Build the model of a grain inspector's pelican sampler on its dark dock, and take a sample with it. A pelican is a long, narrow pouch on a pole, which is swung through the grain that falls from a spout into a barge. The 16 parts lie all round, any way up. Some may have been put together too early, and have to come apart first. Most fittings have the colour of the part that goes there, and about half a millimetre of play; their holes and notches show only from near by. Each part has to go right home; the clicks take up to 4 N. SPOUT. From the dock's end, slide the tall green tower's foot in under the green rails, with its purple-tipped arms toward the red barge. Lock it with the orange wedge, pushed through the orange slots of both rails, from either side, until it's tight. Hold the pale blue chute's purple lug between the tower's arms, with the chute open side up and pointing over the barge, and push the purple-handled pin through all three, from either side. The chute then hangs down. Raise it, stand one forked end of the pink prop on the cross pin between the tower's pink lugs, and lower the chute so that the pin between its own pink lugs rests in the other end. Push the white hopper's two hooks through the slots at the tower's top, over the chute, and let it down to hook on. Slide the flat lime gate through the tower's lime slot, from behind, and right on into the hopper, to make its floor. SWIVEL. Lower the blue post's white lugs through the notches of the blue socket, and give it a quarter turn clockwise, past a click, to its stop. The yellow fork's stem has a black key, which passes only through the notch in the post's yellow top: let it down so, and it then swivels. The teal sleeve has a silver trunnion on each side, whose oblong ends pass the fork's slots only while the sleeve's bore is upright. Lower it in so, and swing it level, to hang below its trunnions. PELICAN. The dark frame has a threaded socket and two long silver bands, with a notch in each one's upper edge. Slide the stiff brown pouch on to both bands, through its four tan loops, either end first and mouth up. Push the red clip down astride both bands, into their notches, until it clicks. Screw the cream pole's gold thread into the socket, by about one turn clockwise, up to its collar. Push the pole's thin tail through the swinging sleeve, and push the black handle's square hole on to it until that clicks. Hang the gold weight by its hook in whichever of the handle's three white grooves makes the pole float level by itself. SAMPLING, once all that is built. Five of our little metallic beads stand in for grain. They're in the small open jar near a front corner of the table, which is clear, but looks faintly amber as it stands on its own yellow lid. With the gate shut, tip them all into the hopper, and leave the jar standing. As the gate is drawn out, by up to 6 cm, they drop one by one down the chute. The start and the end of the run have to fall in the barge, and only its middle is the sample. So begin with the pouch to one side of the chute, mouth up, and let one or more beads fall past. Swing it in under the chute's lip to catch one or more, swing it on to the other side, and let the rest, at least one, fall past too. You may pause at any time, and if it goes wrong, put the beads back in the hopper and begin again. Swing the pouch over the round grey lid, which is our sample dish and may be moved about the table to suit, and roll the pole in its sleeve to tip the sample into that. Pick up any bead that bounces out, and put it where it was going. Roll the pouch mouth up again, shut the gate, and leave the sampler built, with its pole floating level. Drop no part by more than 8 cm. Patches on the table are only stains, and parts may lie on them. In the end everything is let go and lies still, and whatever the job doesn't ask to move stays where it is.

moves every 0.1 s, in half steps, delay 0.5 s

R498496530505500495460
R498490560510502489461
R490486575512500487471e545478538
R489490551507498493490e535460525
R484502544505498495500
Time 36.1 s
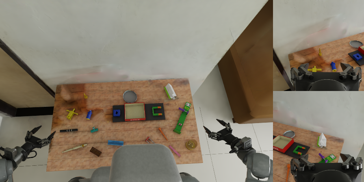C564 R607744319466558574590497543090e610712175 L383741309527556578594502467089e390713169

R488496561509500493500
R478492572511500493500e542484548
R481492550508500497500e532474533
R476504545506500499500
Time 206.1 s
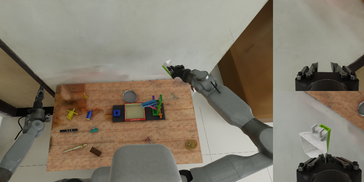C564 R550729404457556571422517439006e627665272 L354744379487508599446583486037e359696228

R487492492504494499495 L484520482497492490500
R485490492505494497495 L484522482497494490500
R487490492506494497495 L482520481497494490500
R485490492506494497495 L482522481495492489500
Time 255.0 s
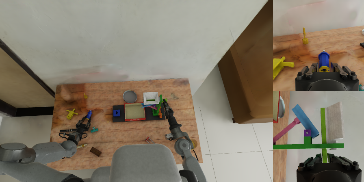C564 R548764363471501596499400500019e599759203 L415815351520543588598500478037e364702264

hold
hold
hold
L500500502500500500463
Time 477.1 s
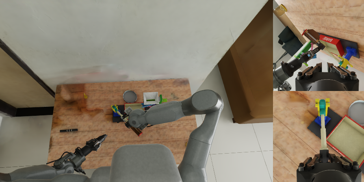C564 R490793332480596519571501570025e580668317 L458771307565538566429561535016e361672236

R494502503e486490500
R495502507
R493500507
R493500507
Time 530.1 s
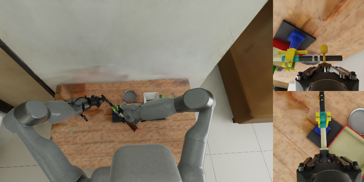C564 R484794339480596519572501570025e572667319 L450788375550571549430500571010e397658297

hold
hold
L500482500
L500464500
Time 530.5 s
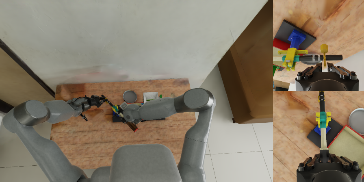C564 R484794339480596519572501570025e572667319 L450788375550571549430500572015e397657297

L500440500
L500426498
L502450500
L502484500
L501504496
L500504498
L500502498
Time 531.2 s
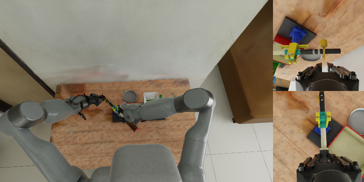C564 R484794339480596519572501570025e572667319 L449780375550572549431500572015e397653294

L500502498
L500502498
hold
R500498500500500500516
R500498500500500500516
R500498500500500500514
R500498500500500500505
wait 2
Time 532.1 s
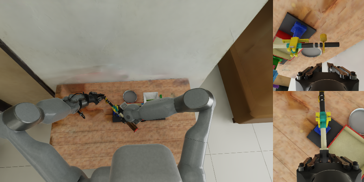C564 R484794339480596519572501570025e572667319 L450776375550571549431500572015e396649291

hold
hold
hold
hold
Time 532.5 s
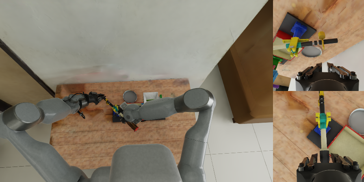C564 R483794339480596519572501570039e572667319 L450776375550571549431500572015e396649291

hold
hold
hold
hold
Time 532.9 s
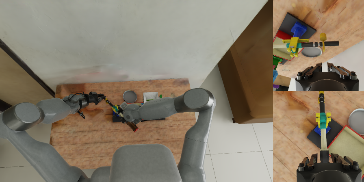C564 R483794339480596519572501570039e572667319 L450776375550571549431500572015e396649291

hold
hold
hold
hold
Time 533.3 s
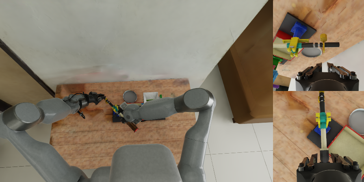C564 R483794339480596519572501570039e572667319 L450776375550571549431500572015e396649291

hold
R505478495
R509458491
R509426493
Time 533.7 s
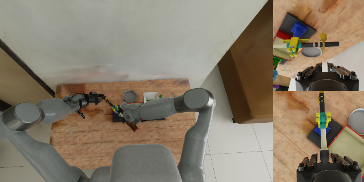C564 R483794339480596519572501570039e572666319 L450776375550571549431500572015e396649291

R509408495
R502392514503502506500
R498386530505504511500
R495402564509510521540e558466457
R494420590512514532540e570490463
R508448592512514530532
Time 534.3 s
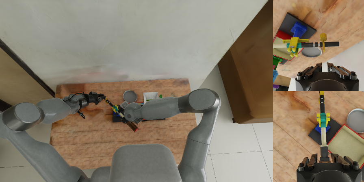C564 R486784336481597518572501570039e576661316 L450776375550571549431500572015e396649291

R515462581510512528513
R513472566509510525500
R519476565507512523500e543514480
R523474566509510521500e539512477
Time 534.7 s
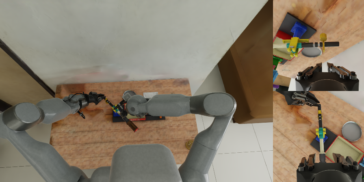C564 R484765344471593522573507568060e585653308 L450776375550571549431500572015e396649291

R529470571511510522500
R520480545506506515500
R527486542506506513500
R532480549510506515500
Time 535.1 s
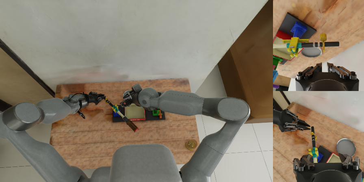C564 R485756359456584532576516563082e597657303 L450776375550571549431500572015e396649291

R542474560509508519500
R531486541506506513500
R537486539509506511500
R543482540510504514500
